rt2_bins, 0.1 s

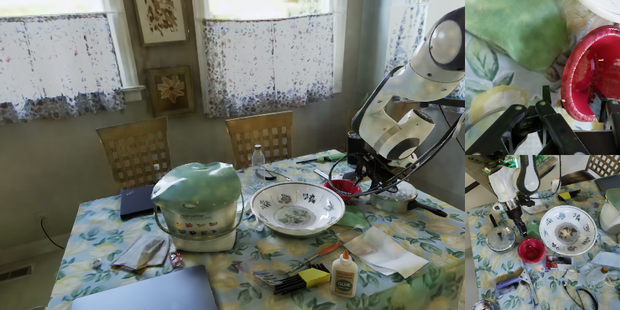R 461 -453 86, 46 -12 -88, 85 -23 48, 44. Camera 160 554 629, 64 -68 -37, -75 -66 -7

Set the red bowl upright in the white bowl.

0 128 128 128 128 128 128 126
